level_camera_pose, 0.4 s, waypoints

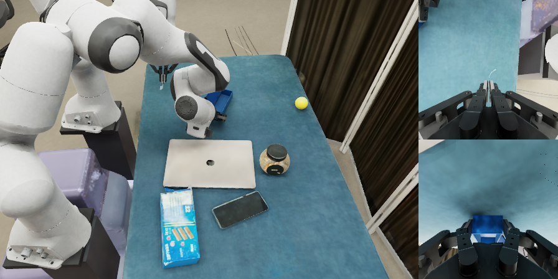R 19 823 873, 26 71 65, -93 0 37, 52. L -190 757 1024, -8 92 -37, -97 -16 -18, 3. Camera 847, 0 74 67, 100 0 0
R505706468526571565407500537052 L452689506492592463403484482003

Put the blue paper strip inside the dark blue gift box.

R505706468526571565407500537051 L490675498488593465401492511000
